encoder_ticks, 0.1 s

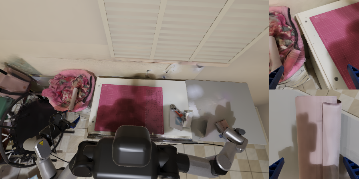R joints 13 -79 -8 -51 -78 45 28, 202 -825 44, 19 -48 -86, -31 80 -51, 96. L joints 34 38 71 -130 -75 -82 -55, 244 416 229, 75 -31 -59, -38 -93 1, 102. Camera 54 -29 1178, 40 1 -92, 5 -100 1
2195,1151,1956,1465,1162,2557,2367,96,2438,2484,2857,572,1194,1120,1421,102

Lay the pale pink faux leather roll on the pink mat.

2171,1167,1970,1485,1169,2544,2356,92,2438,2484,2857,572,1194,1120,1421,102
